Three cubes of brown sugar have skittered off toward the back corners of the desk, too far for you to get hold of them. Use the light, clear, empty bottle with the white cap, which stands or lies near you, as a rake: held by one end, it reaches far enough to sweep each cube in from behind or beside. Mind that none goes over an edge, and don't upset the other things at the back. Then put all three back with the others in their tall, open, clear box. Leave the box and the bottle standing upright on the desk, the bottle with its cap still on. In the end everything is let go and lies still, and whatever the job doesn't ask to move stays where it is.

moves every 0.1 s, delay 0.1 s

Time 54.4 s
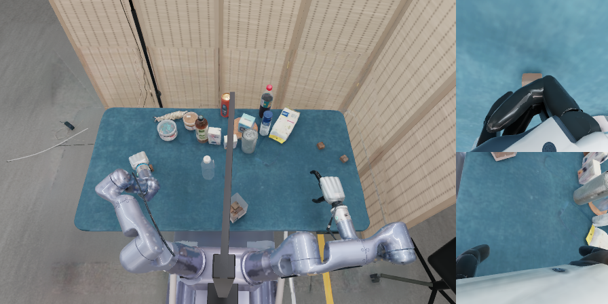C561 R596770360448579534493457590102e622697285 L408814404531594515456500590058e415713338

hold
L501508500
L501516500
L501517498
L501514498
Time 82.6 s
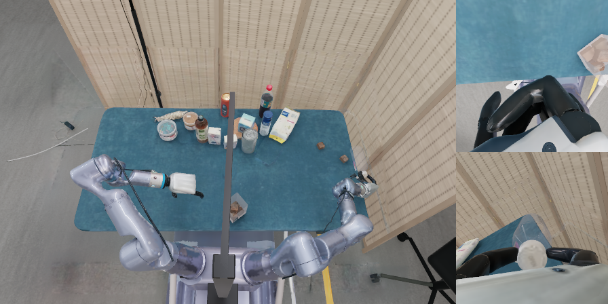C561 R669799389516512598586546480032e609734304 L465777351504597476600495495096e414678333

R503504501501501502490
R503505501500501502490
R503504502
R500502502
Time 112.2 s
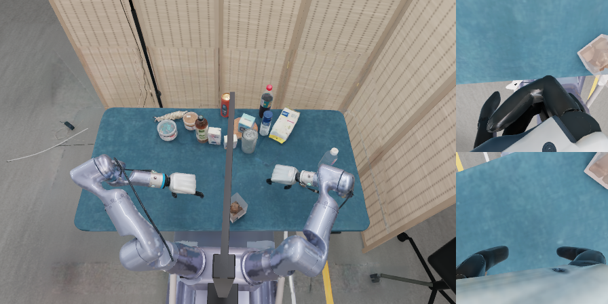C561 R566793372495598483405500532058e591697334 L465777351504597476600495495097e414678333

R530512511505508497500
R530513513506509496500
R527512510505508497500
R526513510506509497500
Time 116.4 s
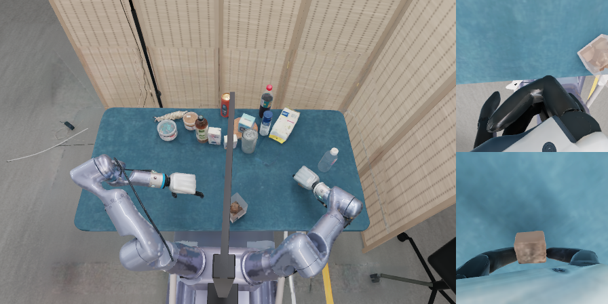C561 R600814385513598512426501567031e603718323 L465777351504597476600495495097e414678333

R456468486501496502490
R461475487500496502490
R467480489500496501490
R470483489500495501490
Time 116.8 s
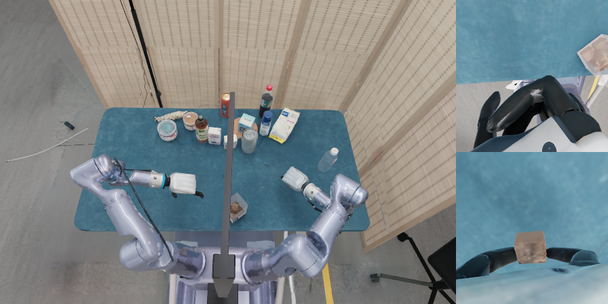C561 R581801378511599514421500562031e601702327 L465777351504597476600495495097e414678333

R480489494500497501490
R479489494501496501490
R473487491501494501490
R467485489501493501490
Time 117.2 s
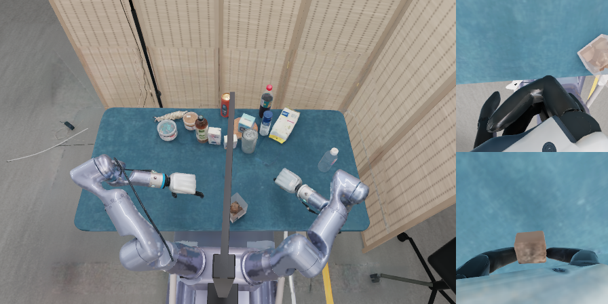C561 R571797374509599514417499556031e600697328 L465777351504597476600495495097e414678333

R479490493500496500490
R479492492500495501490
R473490490501493501490
R466488488500491501490
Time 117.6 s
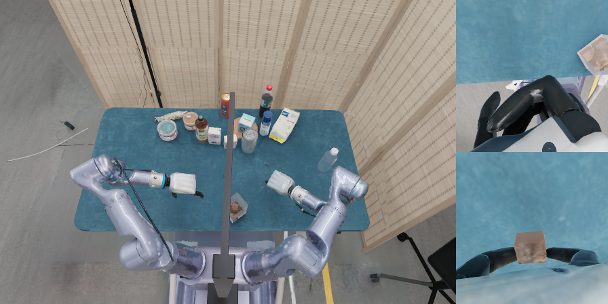C561 R563793370508599515414499551031e598694329 L465777351504597476600495495097e414678333

R478492494500494501490
R479493493501494501490
R473493489501492500490
R466491487500490501490
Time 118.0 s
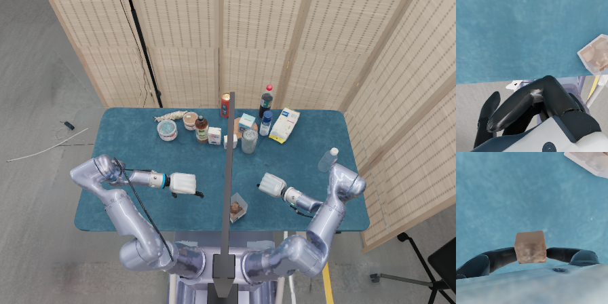C561 R551790365505598517408498540031e595691330 L465777351504597476600495495097e414678333

R467493488500489501490
R466494487501488501490
R474496489500491501490
R475497490500491501490
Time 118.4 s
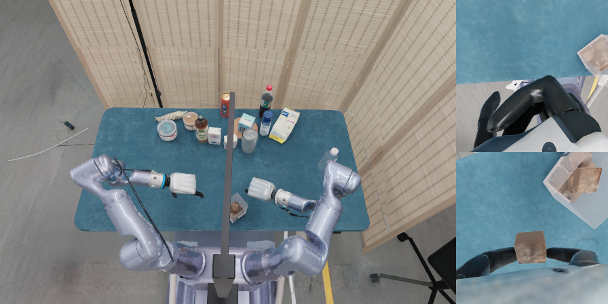C561 R538787360501598517403497526031e591690333 L465777351504597476600495495098e414678333

R471497489500489501490
R469498488500488501490
R474499490501490501490
R485500495501494501490
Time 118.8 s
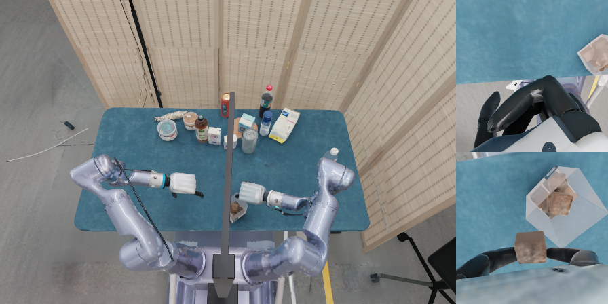C561 R527787356498599517401496511031e587689335 L465777351504597476600495495098e414678333

R487500495500495501490
R486501495500495500490
R487500495500496500490
R490500497501497500490
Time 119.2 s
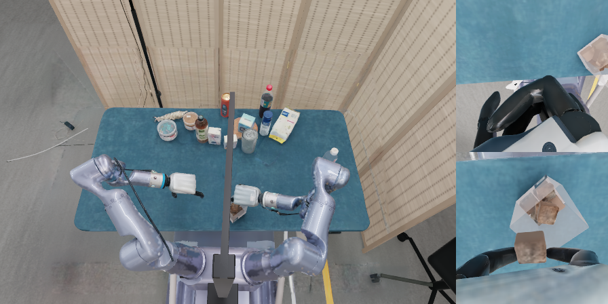C561 R522787353496598517400495504031e584690336 L465777351504597476600495495098e414678333

R490501497
R491501497500498501490
R493500498
R494501499
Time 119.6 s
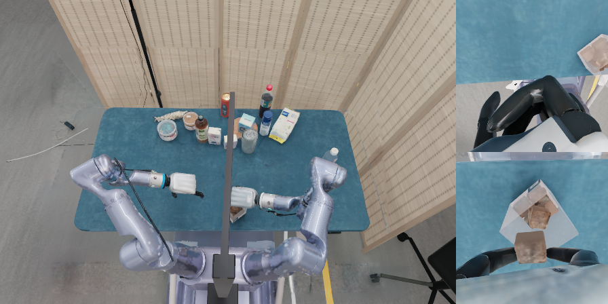C561 R518788352495598517400495501031e582692337 L465777351504597476600495495098e414678333

R493502498500499500490
R494503497
R495501499
R497500500
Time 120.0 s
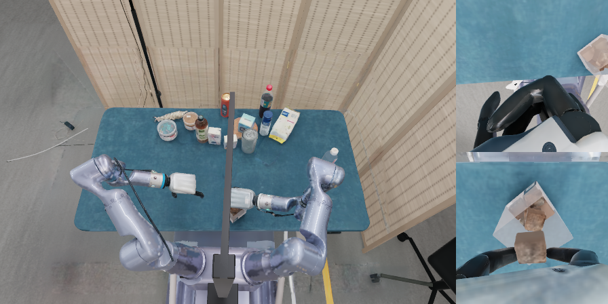C561 R516789351495598517400495499031e582693338 L465777351504597476600495495098e414678333

R498499500
hold
hold
hold
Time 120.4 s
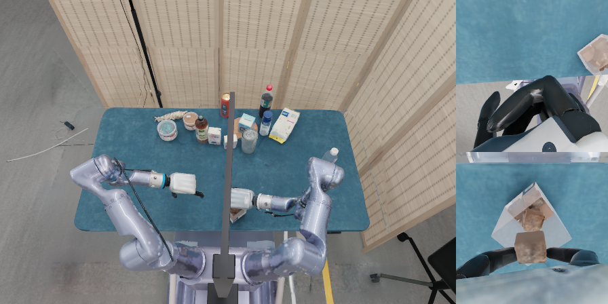C561 R516789351495598517400495500031e581693338 L465777351504597476600495495098e414678333

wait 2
R500509501
R501517501
R502519501
R501516501
R500512500
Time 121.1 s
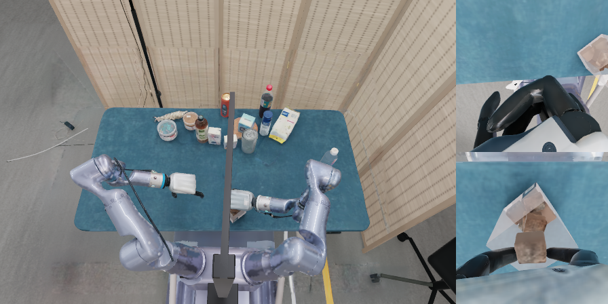C561 R516795351495598517400495500031e581699339 L465777351504597476600495495098e414678333

R500510500
R500505500500499501519
R501501500500499501519
R501500500500500500514
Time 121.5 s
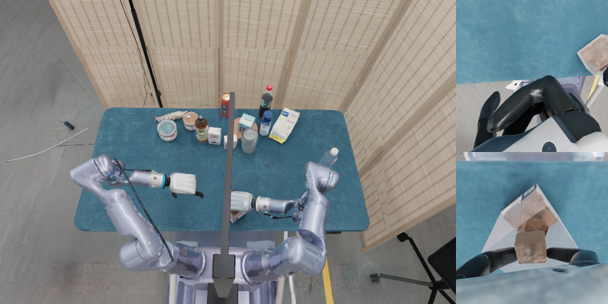C561 R516798352494598517400495499034e581702339 L465777351504597476600495495098e414678333

R501501499500500500505
hold
hold
hold
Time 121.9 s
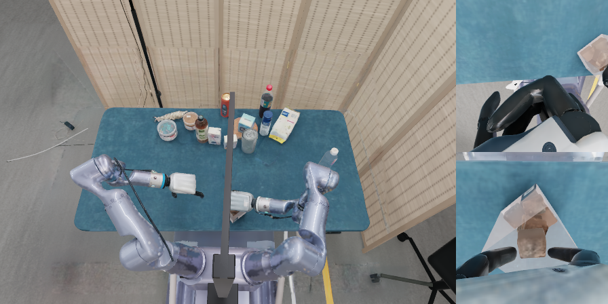C561 R516798351494598517400494499038e581702339 L465777351504597476600495495098e414678333

R501489500
R501478500
R509472501
R519472499
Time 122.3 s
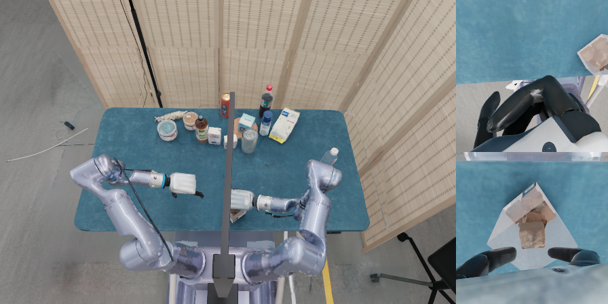C561 R517792351494598517400494499038e582697338 L465777351504597476600495495098e414678333

R526475500500500499540
R529478499500500499540
R528482500501500500539
R526485499501500500525
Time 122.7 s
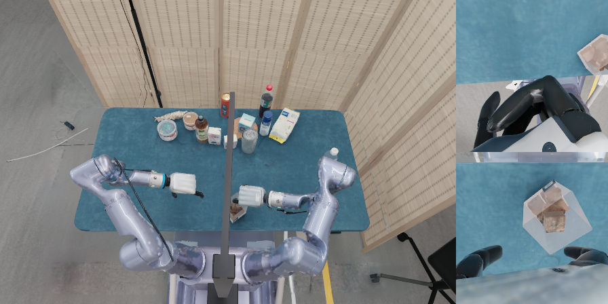C561 R526783351495598517400495499073e586686334 L465777351504597476600495495098e414678333

R523488499501500500513
R521490500500500500505
R512494500
R510495500
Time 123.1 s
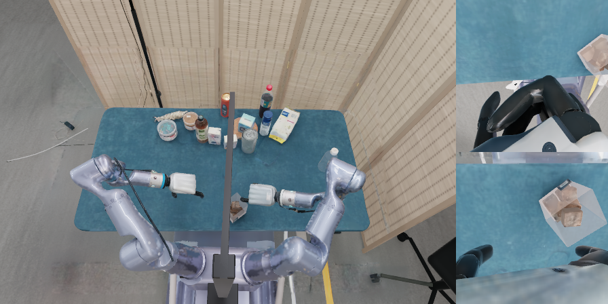C561 R536778351495598517400495499095e591681330 L465777351504597476600495495098e414678333

R511495499
R511496500
R509496500
R508497500
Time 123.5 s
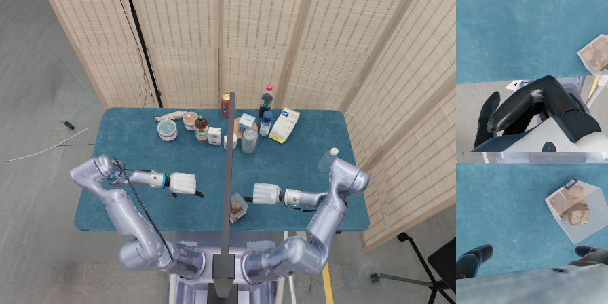C561 R540776351495598517400495499096e592679328 L465777351504597476600495495098e414678333

R508498500
R506498500
R506499500
R506501500
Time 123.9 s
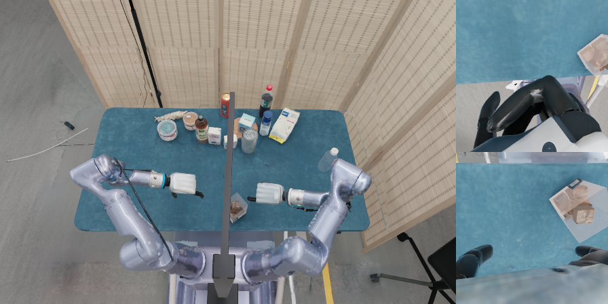C561 R543775351495598517400495499096e593679327 L465777351504597476600495495098e414678333

R507502500
R504501499
hold
hold
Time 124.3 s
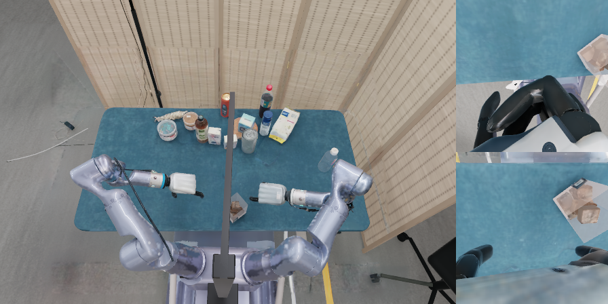C561 R545776351495598517400495499096e594679327 L465777351504597476600495495098e414678333

hold
hold
hold
hold
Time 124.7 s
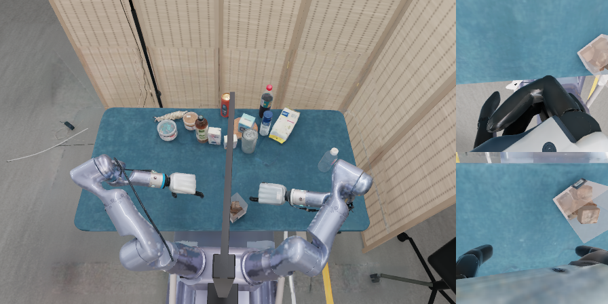C561 R545776351495598517400495499096e594679327 L465777351504597476600495495098e414678333

hold
hold
hold
hold
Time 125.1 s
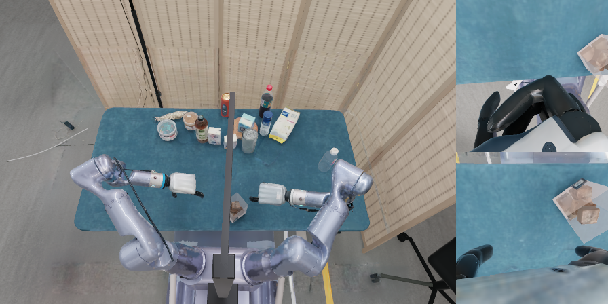C561 R545776351495598517400495499096e594679327 L465777351504597476600495495098e414678333

hold
hold
hold
hold
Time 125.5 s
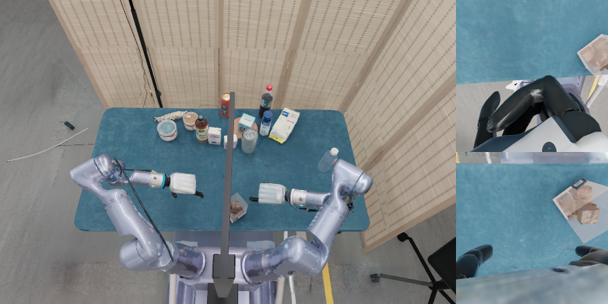C561 R545776351495598517400495499096e594679327 L465777351504597476600495495098e414678333

done
